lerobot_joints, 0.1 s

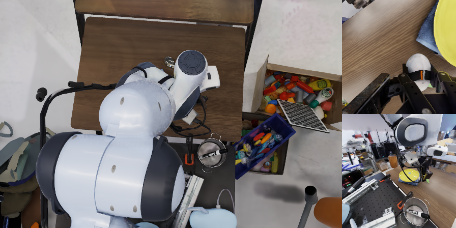R joints 14 25 -22 -136 24 158 2, 489 -97 86, 0 0 -100, 50 87 0, 32. Camera 209 -75 1169, 20 3 -98, 8 -100 -1
{"j1.pos": 14.3, "j2.pos": 24.5, "j3.pos": -22.2, "j4.pos": -135.7, "j5.pos": 23.7, "j6.pos": 158.3, "j7.pos": 2.1, "grip.pos": 37}

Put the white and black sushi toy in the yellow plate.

{"j1.pos": 19.6, "j2.pos": 23.1, "j3.pos": -22.4, "j4.pos": -137.1, "j5.pos": 22.6, "j6.pos": 158.6, "j7.pos": 8.2, "grip.pos": 0}
